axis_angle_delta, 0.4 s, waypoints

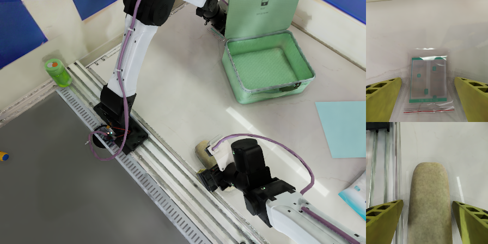R 113 6 23, 8 61 -79, 99 -14 -1, 83. L 551 353 24, 60 -7 -80, -11 -99 0, 90. Camera -89 -55 692, 31 30 -90, 71 -70 1

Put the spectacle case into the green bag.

right position: 0.3 0.5 -0.2; rotation: 0.95 -0.32 0.02 0.7; gripper: 7.2
left position: -0.3 0.0 -1.8; rotation: -0.25 0.92 -0.30 1.5; gripper: 8.9
